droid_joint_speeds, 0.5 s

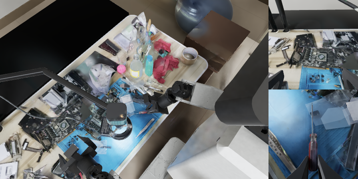R joints 26 -23 13 121 11 -45 40, 343 -98 36, 36 53 -77, 75 -65 -10, 14. L joints -30 4 3 -126 5 25 -1, 454 249 166, 95 1 -32, 1 -100 -1, 89. Camera 186 186 941, 28 -32 -90, -75 -66 0

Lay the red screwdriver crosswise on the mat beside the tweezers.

[-0.44, -0.28, 0.34, -0.24, 0.05, 0.60, 0.50, 1.00, 0.00, 0.00, 0.00, 0.00, 0.00, 0.00, 0.00, 0.01]
